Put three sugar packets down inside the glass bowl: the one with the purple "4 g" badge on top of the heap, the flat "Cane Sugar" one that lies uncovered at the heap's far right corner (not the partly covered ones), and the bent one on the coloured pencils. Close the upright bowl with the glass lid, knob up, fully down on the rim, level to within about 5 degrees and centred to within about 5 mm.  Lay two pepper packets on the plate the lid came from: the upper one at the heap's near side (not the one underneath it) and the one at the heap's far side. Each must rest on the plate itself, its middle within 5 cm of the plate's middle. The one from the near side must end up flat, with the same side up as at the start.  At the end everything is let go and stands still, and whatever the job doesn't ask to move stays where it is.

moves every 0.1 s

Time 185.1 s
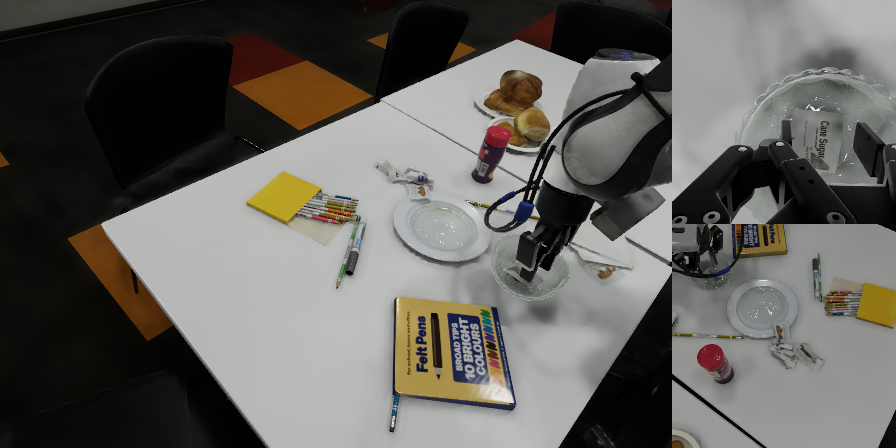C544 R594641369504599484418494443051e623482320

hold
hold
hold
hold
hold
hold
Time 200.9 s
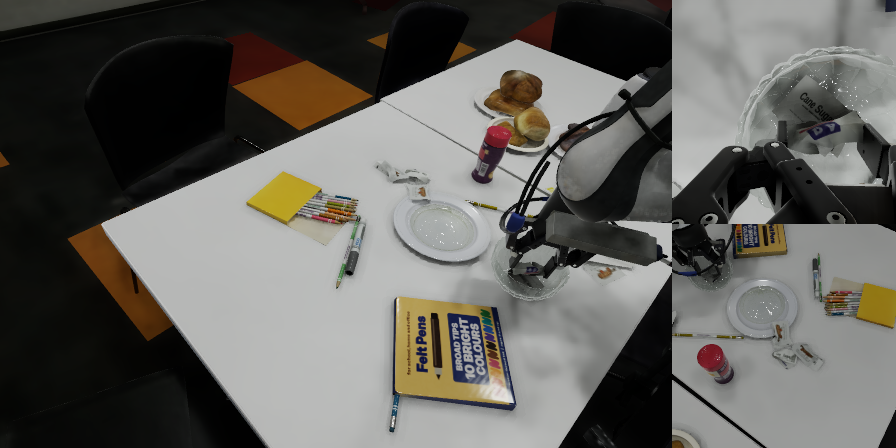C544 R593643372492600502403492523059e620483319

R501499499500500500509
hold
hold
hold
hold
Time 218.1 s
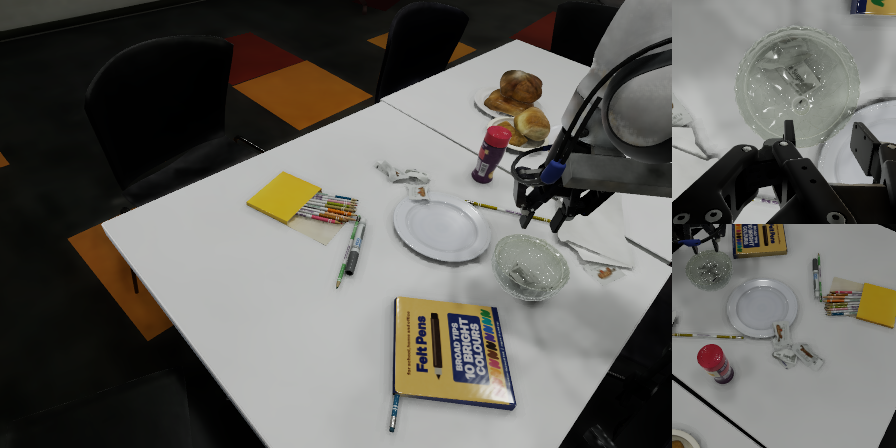C544 R588620377499600500400499509046e629474304

R477501536499502495500
R474509539499502495500
R470515541498502494500
R468517542498503495500
R467518543498503495500
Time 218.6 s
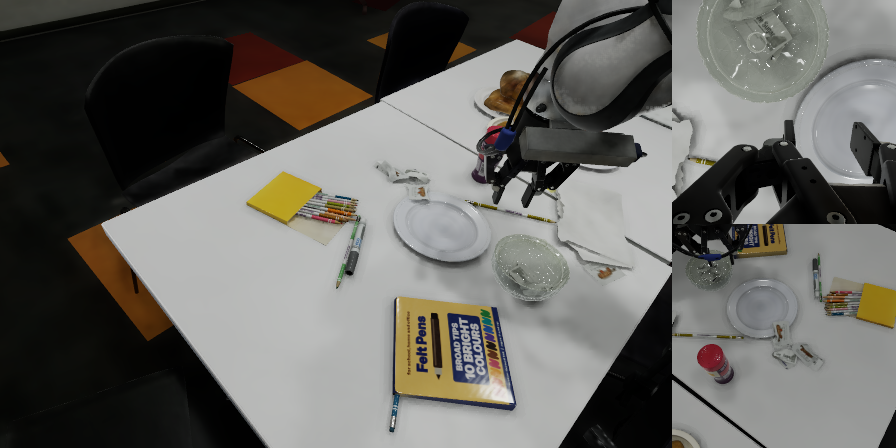C544 R580620390502600501400502508046e621478311

R466518544498503495500
R467517543498504496500
R467518543498504496500
R467519543498504496500
R468520543498503496500
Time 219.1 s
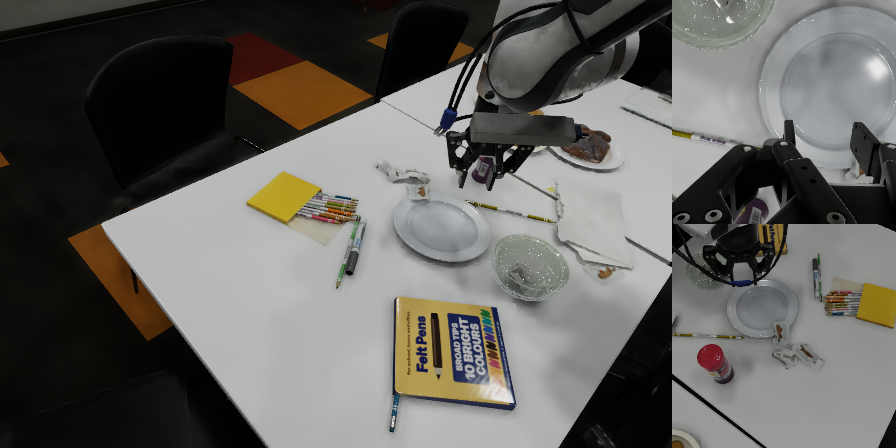C544 R569624404505600500401505509046e611488320

R468522543499503496500
R468524542499503496500
R469524540499504496500
R475521530498504497500
R478519527498503497500
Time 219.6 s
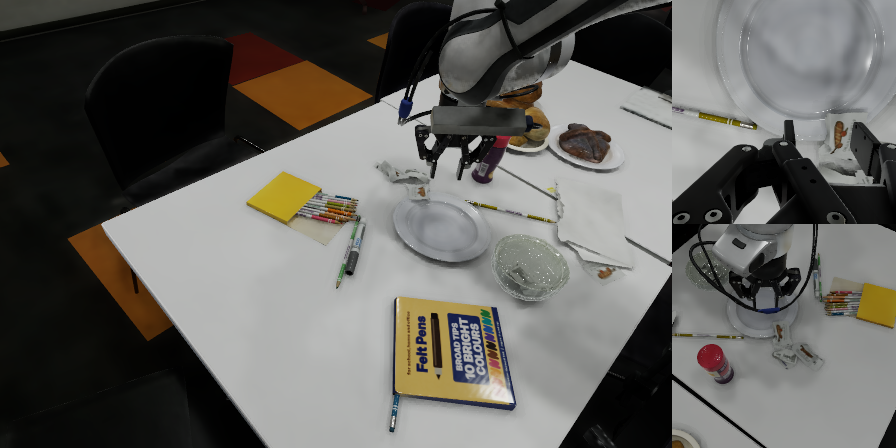C544 R560630416508600500401508509046e604499328

R481517523499503498500
R482515521499503498500
R484514518499503498500
R485513515499503498500
R487511512499503498500
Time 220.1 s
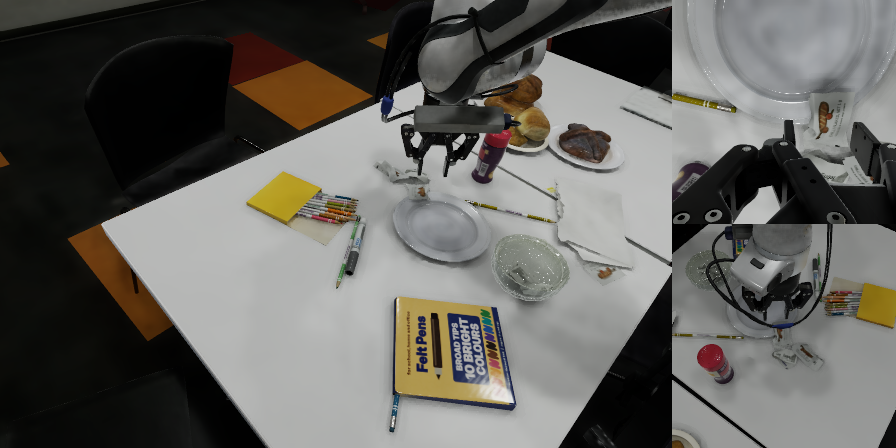C544 R556633422509600500401509509046e601507333

R488510510499503498500
R489510509499503498500
R489509509499504498500
R490509509499504498500
R492508506499503498500
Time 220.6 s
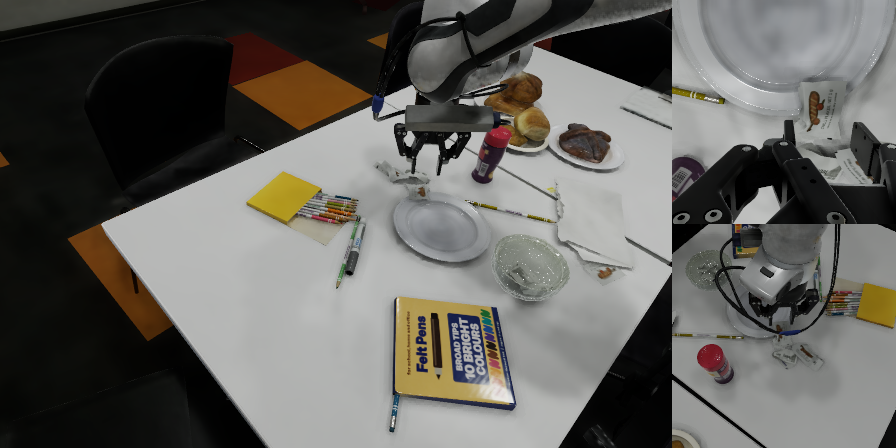C544 R554635425509600500401509510046e599511335

R493507504499503499500
R494506502499503499500
R495505501499503499500
R496504500499503499500
R496504500499503498500
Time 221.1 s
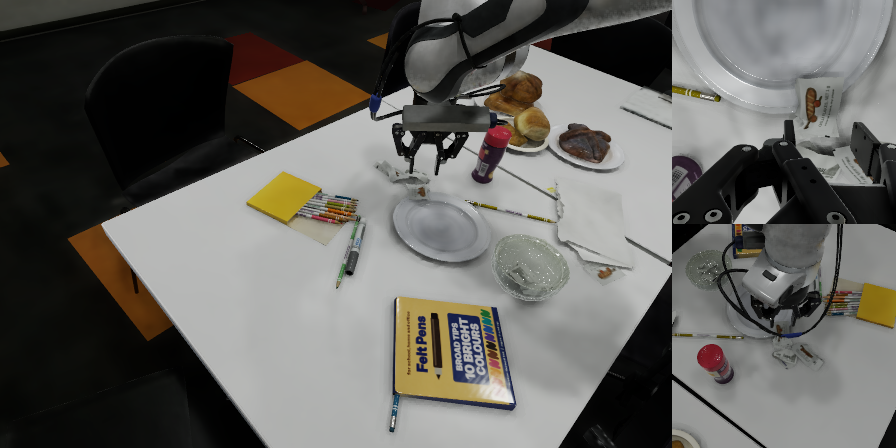C544 R553636426510600499401510510046e599512335

R496504500
R497503501
R498502501
hold
hold
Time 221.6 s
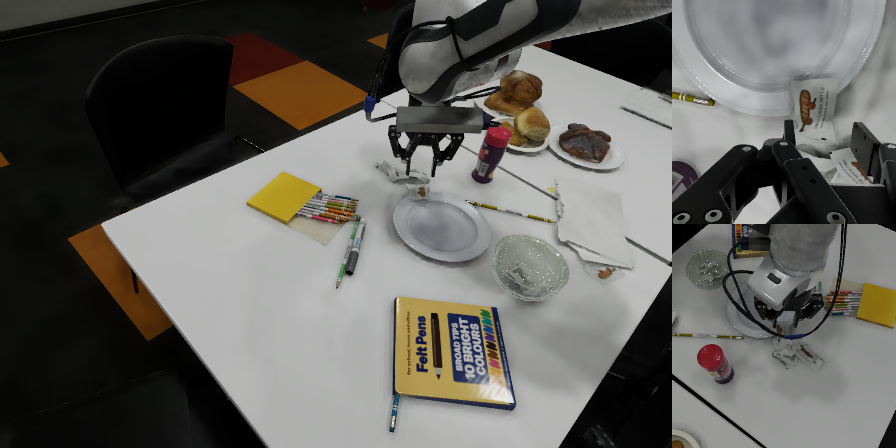C544 R552637426510599498401511512046e598514336

hold
R502499499
R502499499
R502499499
R502499499
R502499499
R503499499
R503499500
R503499500
R502499499
R502499499
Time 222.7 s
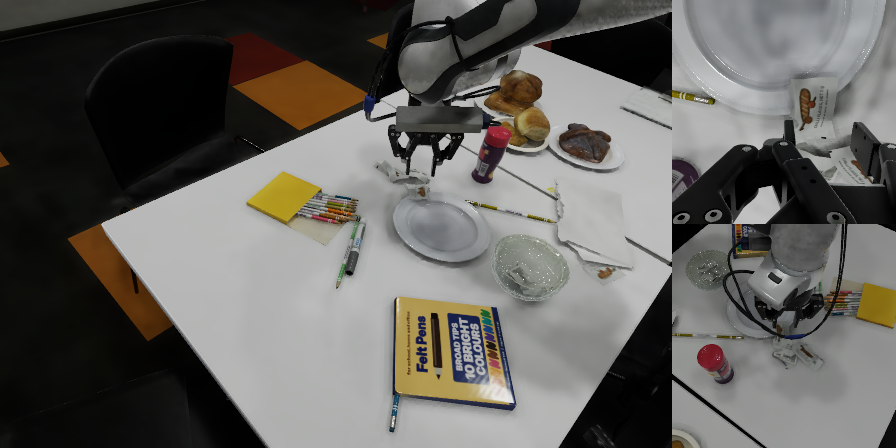C544 R552637426511599499401511512046e598514336

R501500499
R501499499
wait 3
R502507494500499505510
R504514490501498509510
R504519488501498512507
R501515488500498511500
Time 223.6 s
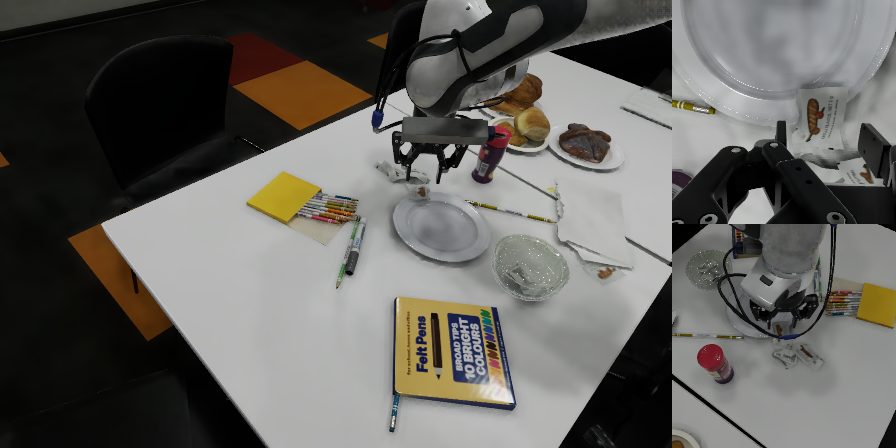C544 R554641424508600500401507512056e599513336

R499512491499498509500
R496509495499498507500
R494509497499498506500
R494510499499498506500
R494511500500498506500
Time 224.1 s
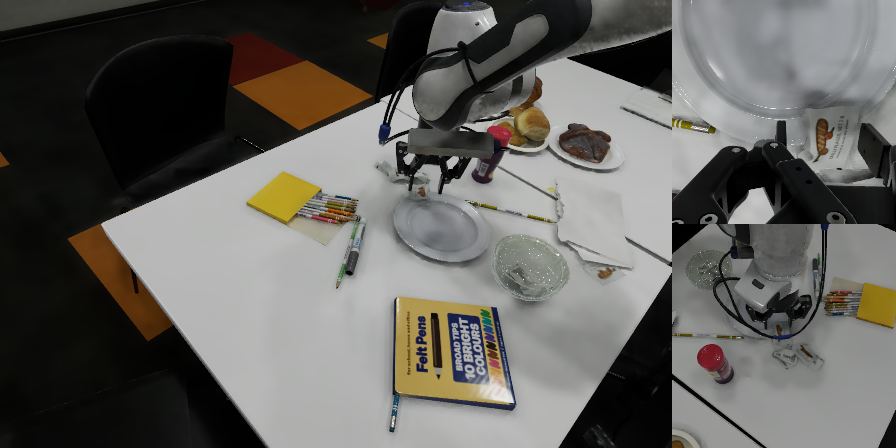C544 R555644422505600500401505511056e600512336

R494512501500499506500
R494514502500499505500
R493513503499499505500
R493511504499499505500
R492509505500499505500
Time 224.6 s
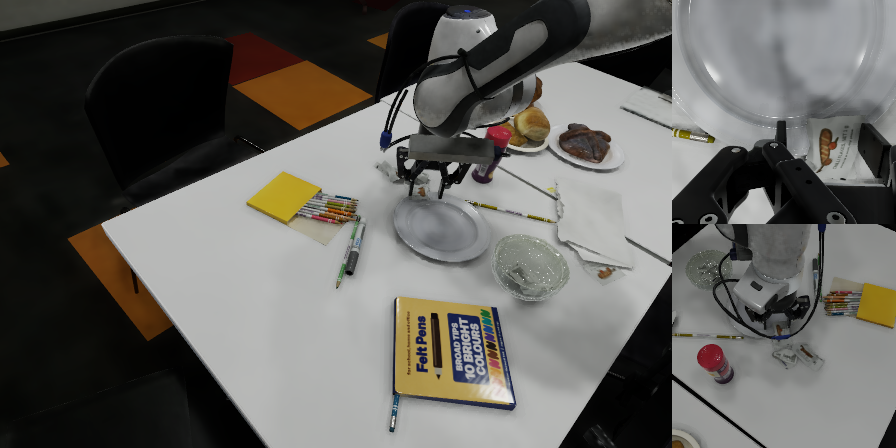C544 R556646421505600500401505511056e600513336

R492508506500498505500
R492507506500498505500
R492507505500499505500
R494507505500499504500
R496505505
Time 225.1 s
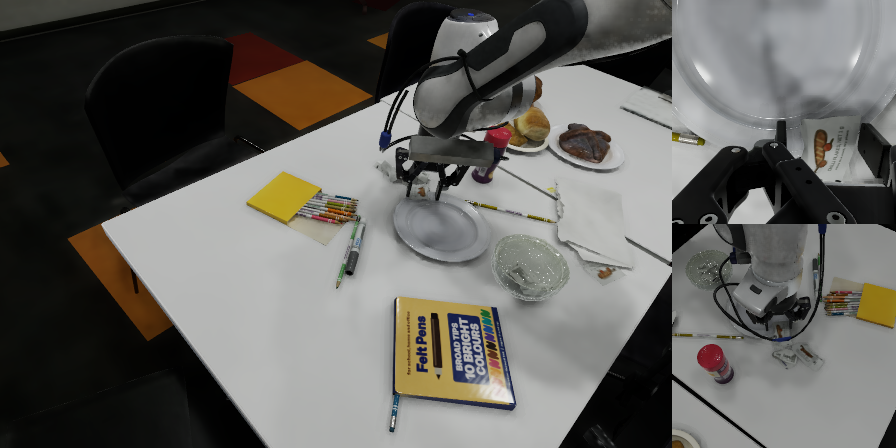C544 R554648421501600500401501511056e600513337

R497503504
R497500503
R498499501
hold
hold
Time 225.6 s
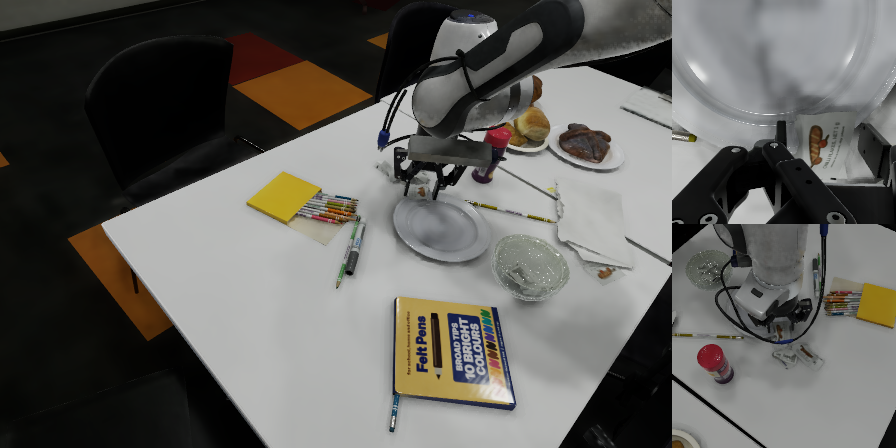C544 R553648423500600500400500510056e600514338

hold
hold
R501500499500500500473
R501500499500500500473
R501500499500500500476
R501500499500500500486
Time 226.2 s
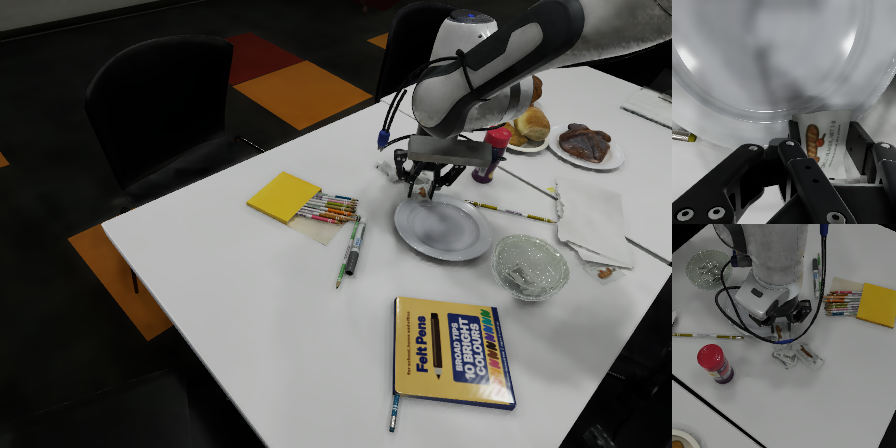C544 R553648423500600500400500510039e600514338

R501500499500500500489
R501500499500500500489
R501500499500500500490
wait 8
R501487498500499499490
R501475498501497499490
R509471486503493499490
R517470473505490498490
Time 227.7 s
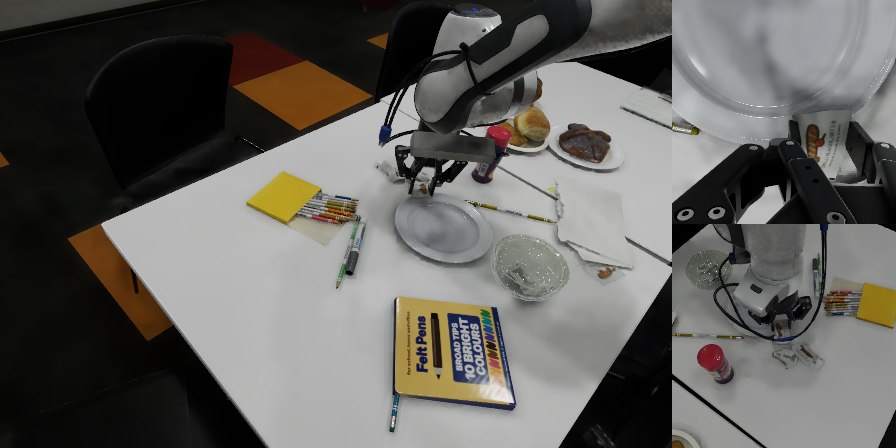C544 R554645422499600501400499507039e601511336

R521475468505490498490
R527482461506488497490
R530487459506487497490
R532490459507487497490
R528491465506489497490
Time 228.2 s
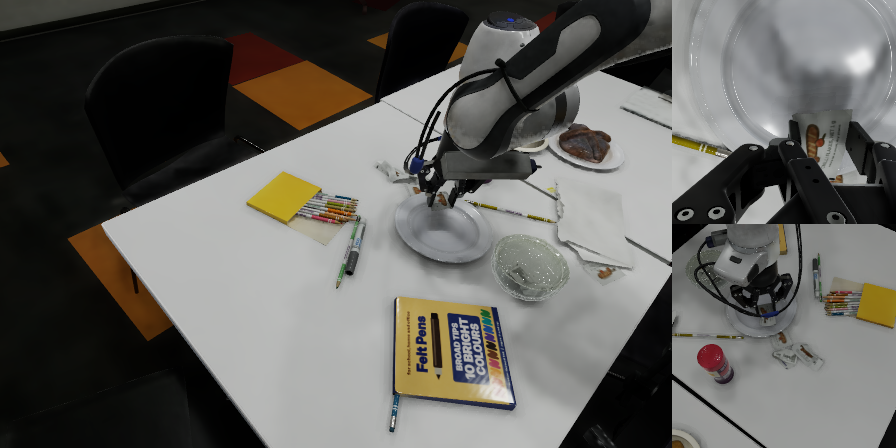C544 R562643409499600507400500493039e604500330

R521497473505492498490
R515502481503494498490
R510505488503495498490
R507506493503496498490
R504505496503496499490
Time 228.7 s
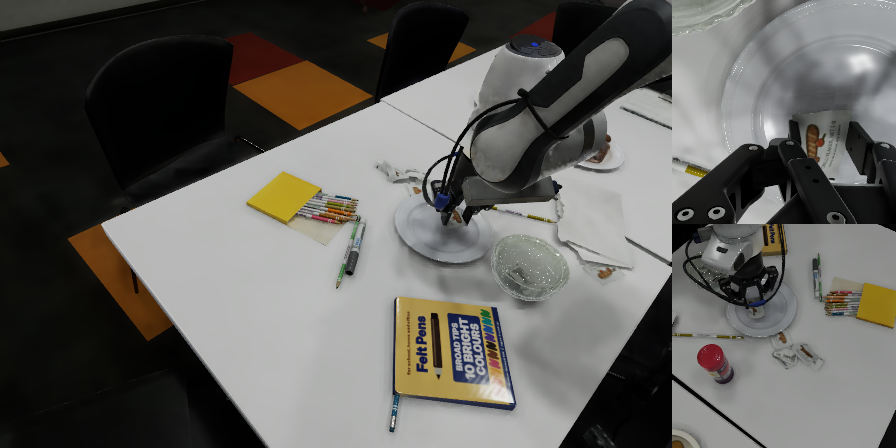C544 R567646402500599510401501488039e605497327

R503505498502496499490
R502505499502497499490
R500506500502497499490
R500507500502497499490
R499507501502497499490
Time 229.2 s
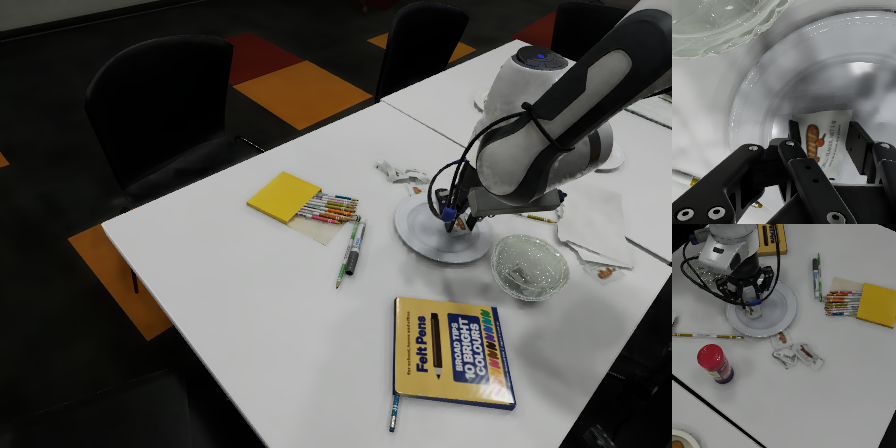C544 R569648400500599511401501487039e605497327

R497505502502497499490
R496503503501497499490
R495501504
R495500504
R495500504
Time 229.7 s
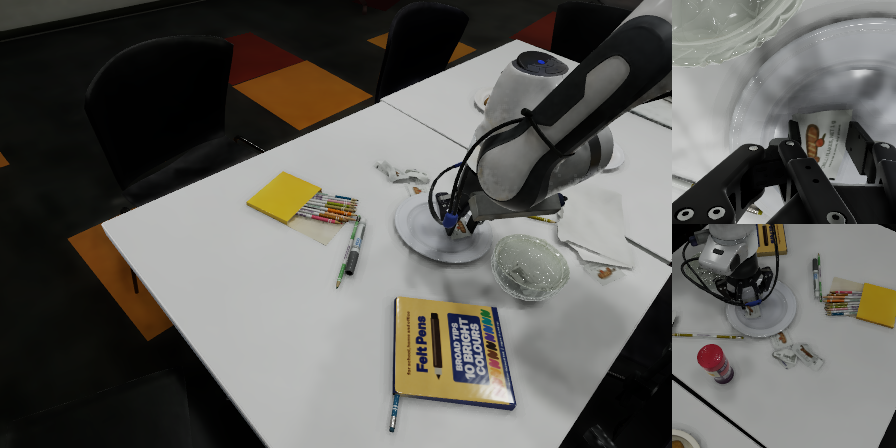C544 R570649399500599511401501485039e605498328

R495500504
R495499505
R496500505
R497500504
R499501502
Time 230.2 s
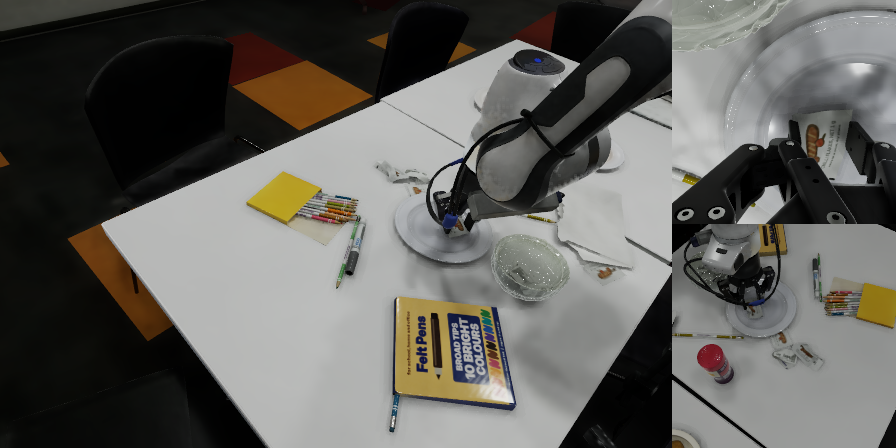C544 R568649400500599512402502483039e604498328

hold
hold
hold
hold
hold
